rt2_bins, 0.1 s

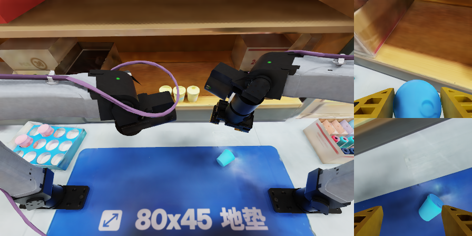R 206 -161 145, 26 -1 -97, -29 -96 -7, 59. L 240 156 208, 79 31 -53, 36 -93 -1, 46. Camera -82 -3 555, 60 2 -80, 1 -100 -1

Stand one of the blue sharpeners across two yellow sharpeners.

0 126 127 127 130 132 121 92 129 118 131 128 127 121 255
